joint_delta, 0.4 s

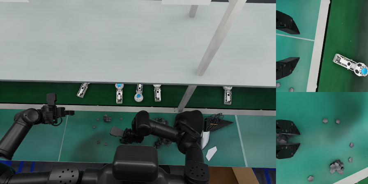R joints -44 -16 66 -113 -84 87 -36, 257 100 20, 7 35 -93, 98 -20 0, 23. L joints -80 97 -86 -107 126 55 39, 377 474 103, 25 5 -97, 17 -98 0, 66. Camera 38 -19 1224, 42 2 -91, 5 -100 0

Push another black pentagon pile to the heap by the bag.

R496288522328482442547499 L500500500500500500500501
